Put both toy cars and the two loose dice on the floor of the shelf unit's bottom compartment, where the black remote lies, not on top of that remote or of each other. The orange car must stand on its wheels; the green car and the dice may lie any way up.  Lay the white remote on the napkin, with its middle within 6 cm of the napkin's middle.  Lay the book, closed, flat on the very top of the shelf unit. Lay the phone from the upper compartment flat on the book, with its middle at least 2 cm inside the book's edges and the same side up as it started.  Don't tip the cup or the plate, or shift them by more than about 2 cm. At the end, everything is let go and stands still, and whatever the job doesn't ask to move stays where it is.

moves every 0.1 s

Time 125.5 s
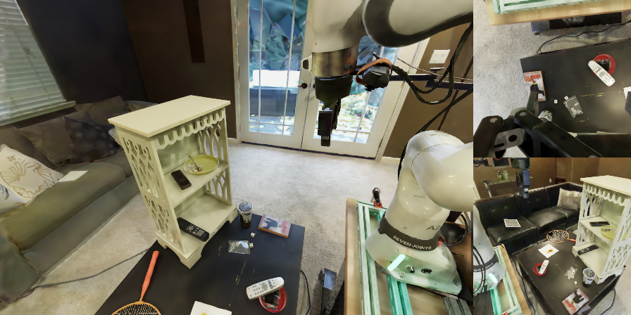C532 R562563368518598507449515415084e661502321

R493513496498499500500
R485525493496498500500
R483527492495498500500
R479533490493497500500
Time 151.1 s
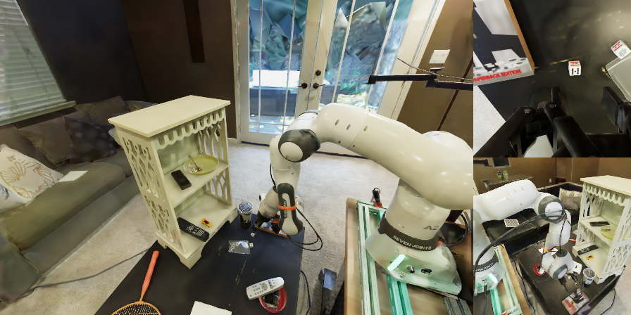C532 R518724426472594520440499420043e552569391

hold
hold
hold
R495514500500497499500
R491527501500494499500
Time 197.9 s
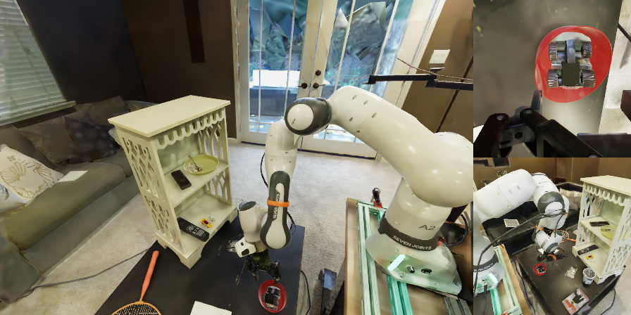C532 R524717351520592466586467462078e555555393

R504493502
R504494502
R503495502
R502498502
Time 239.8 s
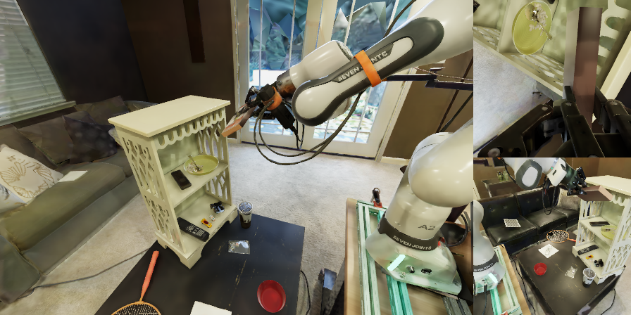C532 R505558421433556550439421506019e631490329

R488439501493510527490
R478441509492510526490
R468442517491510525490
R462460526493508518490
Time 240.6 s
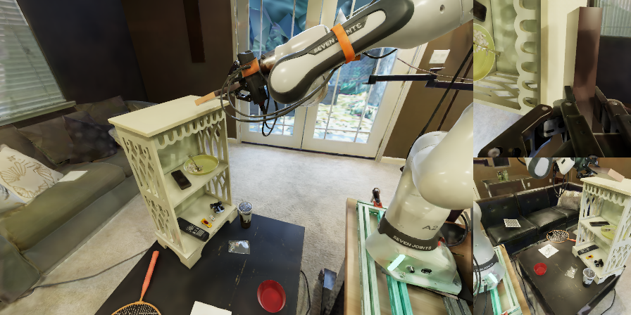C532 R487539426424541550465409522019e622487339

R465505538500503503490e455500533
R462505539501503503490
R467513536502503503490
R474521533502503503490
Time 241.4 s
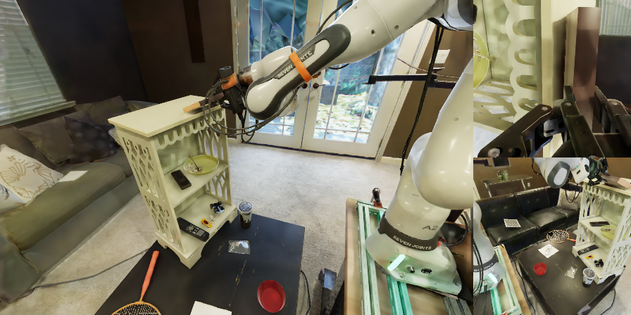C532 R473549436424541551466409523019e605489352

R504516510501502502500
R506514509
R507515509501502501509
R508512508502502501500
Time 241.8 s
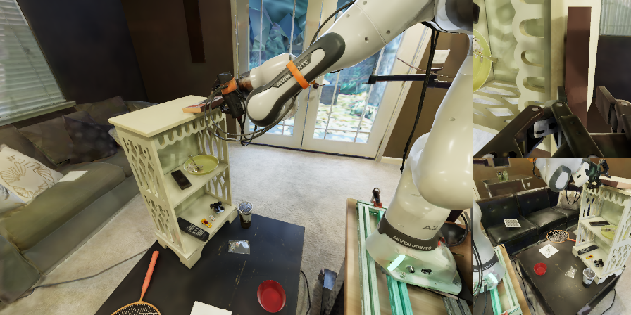C532 R473553436424541551467409523033e603489354

R508511507502502501500
R508510506502502501513
R508510506502502501513
R508510506502502501512
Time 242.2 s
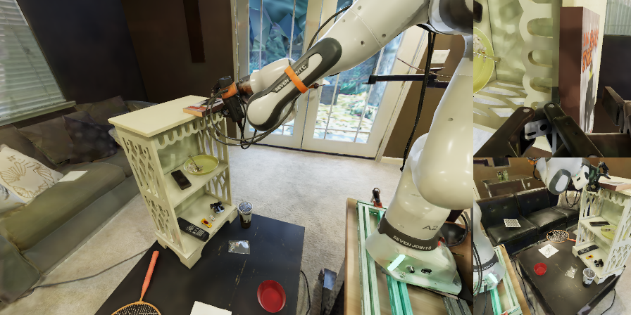C532 R473556436424541551466409523046e601490355

R508509506
R508506506
R508505506
R509504506
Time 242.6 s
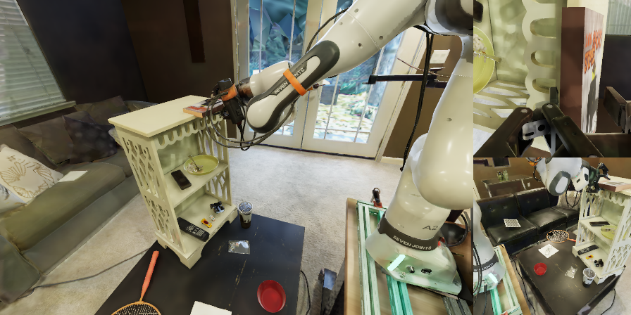C532 R473557437424540551467408523048e601490356

R509503506
R508503505
R505503503
R502501501
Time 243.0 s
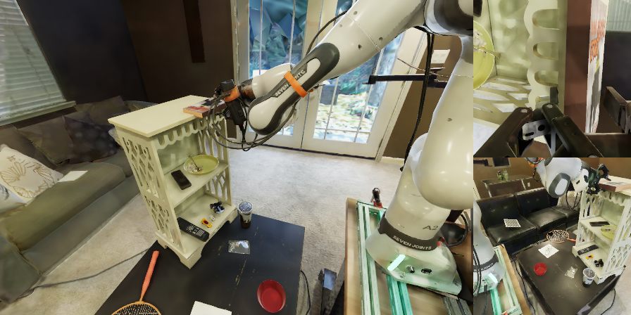C532 R475558438425539553468408523048e601490356

R500500500
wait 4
R508500496
R515500490
R520495487
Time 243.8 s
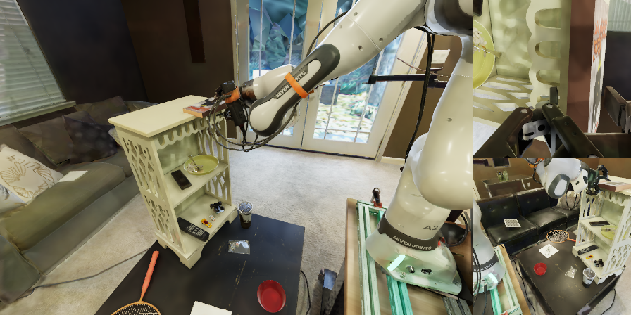C532 R475558438425539553468408522048e601490356

R522490485
R517482488
R512477491
R504482496
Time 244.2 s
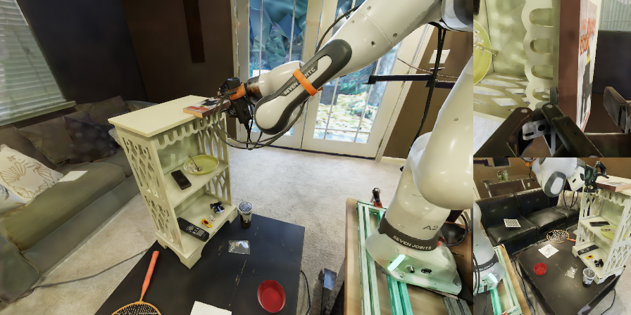C532 R479553435424537554469407520048e605489353

R498489500
R492495505497500498500
R487498509497500498500
R482499513
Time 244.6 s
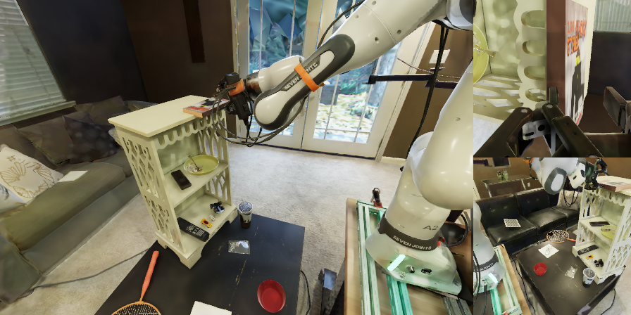C532 R478551436424537553469407521048e606489352

R477501517
R474502521
R472503523
R472503523
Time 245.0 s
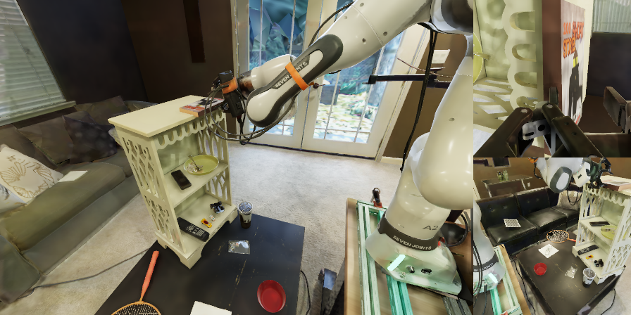C532 R473551438423537553470407521048e602490355

R474503522
R477503520
R480503517
R486503513
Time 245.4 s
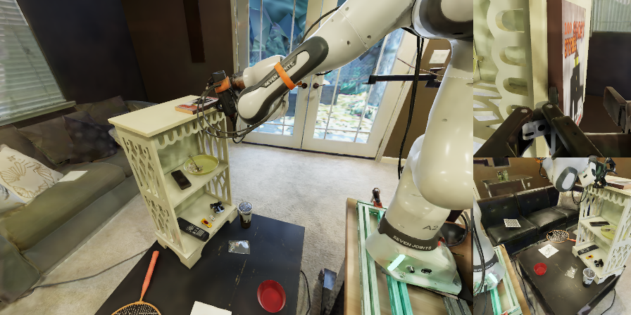C532 R467551443424537553470407522048e597491358

R490502510
R503496500
R515490492
R525483484
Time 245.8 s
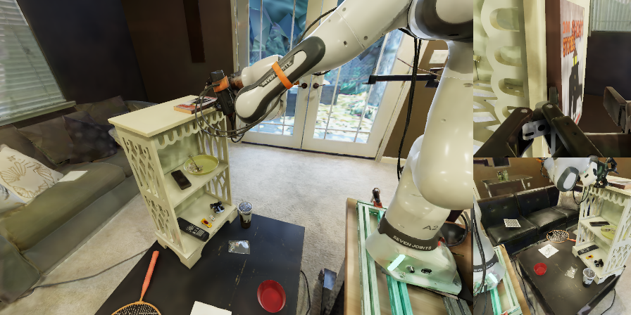C532 R467550444424537553471407522048e597492358

R532480479499500497500
R534482475499500497500
R531485475498499496500
R524492478498499496500
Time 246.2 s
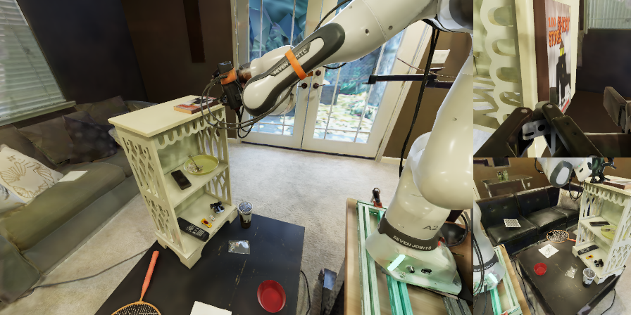C532 R474543440424536554472407522048e605489353

R526491478498499496500
R529488477499499496500
R524491481499499496500
R519495485499498496500
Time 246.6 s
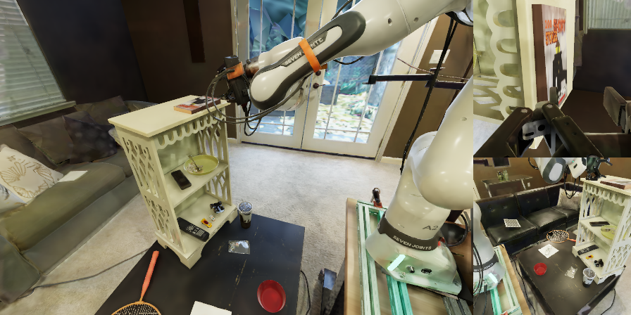C532 R479540435424536554472407522048e611488348

R513500490499499496500
R509504494499499496500
R506505496499499496500
R505504496499499496500
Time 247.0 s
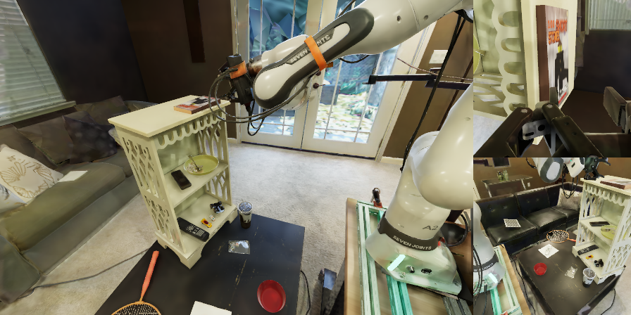C532 R481540434424537553470407522048e613487346

R505501497
R504499497
R502499498
hold
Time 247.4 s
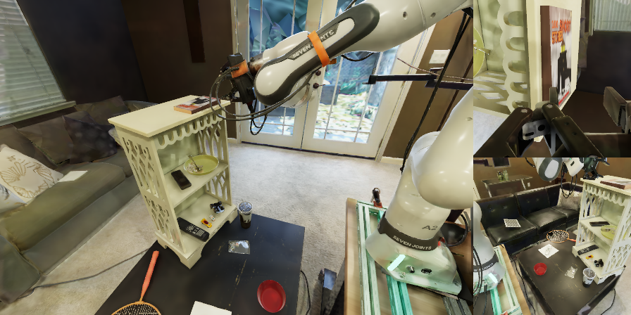C532 R482540433425539553468408522048e614487345

hold
hold
hold
hold
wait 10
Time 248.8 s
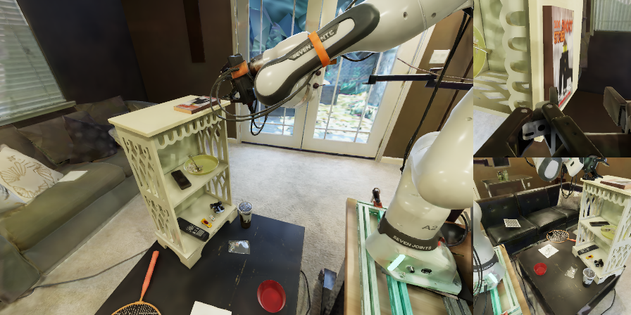C532 R482540433425540553467408523048e615487345

hold
R499498501
R499498501
R502511492500497497500
R504524484500495493500
R505525483500495493500
R508532477500493491500
R510536473499491489500
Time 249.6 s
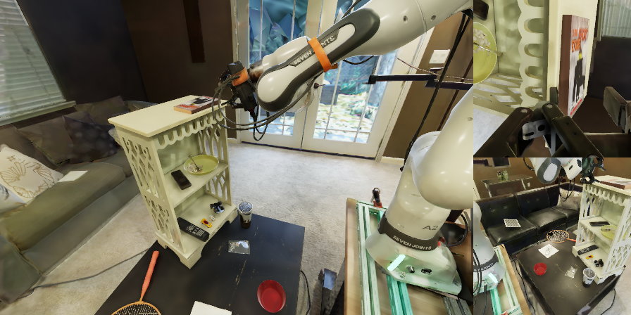C532 R482547429425544549461410522048e615487345

R513541468499490487500
R514532473499492489500
R515532472500491489500
R516533470500490489500
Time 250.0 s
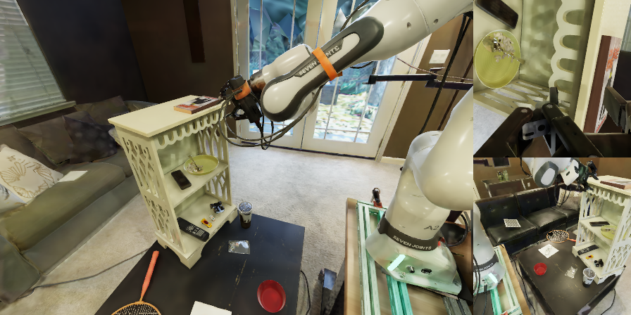C532 R483556424426551544452414520048e615487345

R517538467499489488500
R516531472499491490500
R514533473499490490500
R512535472500489489500
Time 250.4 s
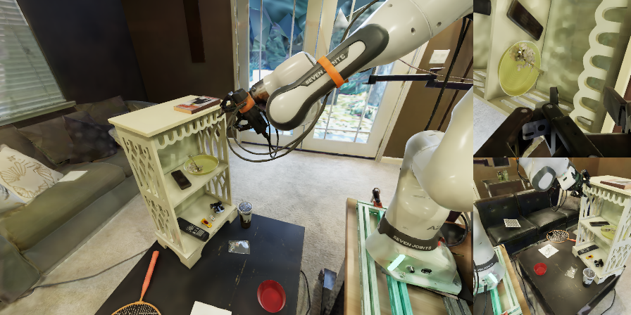C532 R485567416428559537442420515048e617487347

R510541470500488488500
R509533475500490490500
R505536477500490490500
R502540479501489489500
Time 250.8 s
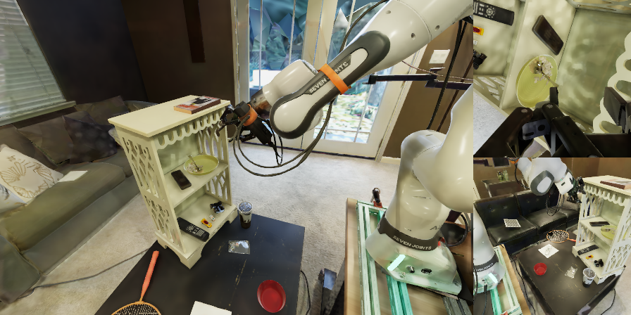C532 R485577410431566531433426510048e616487349

R499546478502488488500
R499539483502490490500
R495540484503490490500
R492541486504489489500
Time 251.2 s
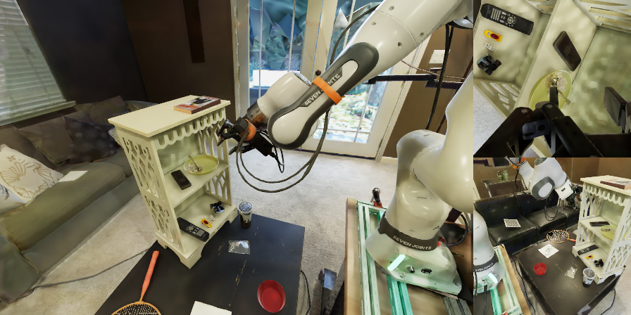C532 R484588405435572526426433502048e611488351

R487544486505488488500
R488535490504490490500
R484536493506490490500
R481538495507489489500
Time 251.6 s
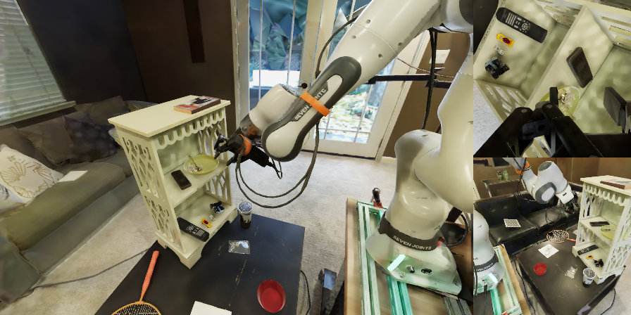C532 R481599401440576523421440492048e602490353

R479540495509488489500
R474542498511487488500
R469542500513486487500
R471535502513488489500
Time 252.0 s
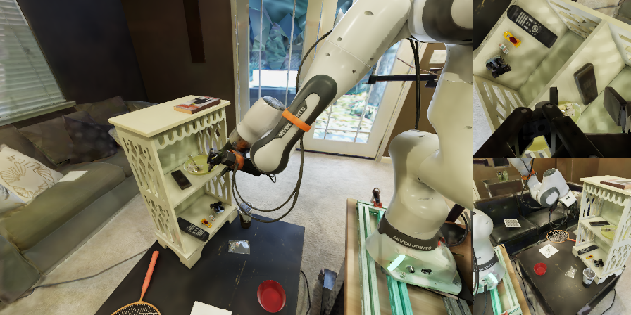C532 R475609400444580523417448479048e590493352

R468533506515487489505
R466532509517487489505
R473525509514489491500
R470524512517489491500
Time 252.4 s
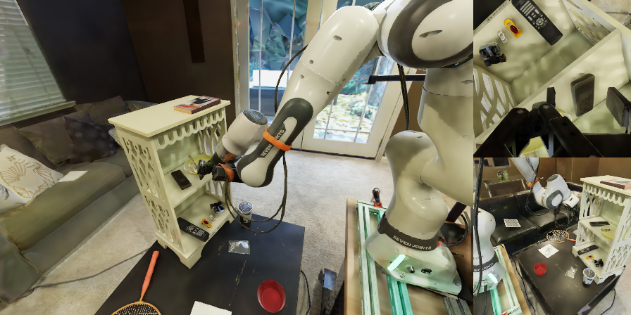C532 R466618400449581528416459464053e577499347

R466523515519487490500
R474516513515490492500
R470516515517489492506
R470515516518489492506
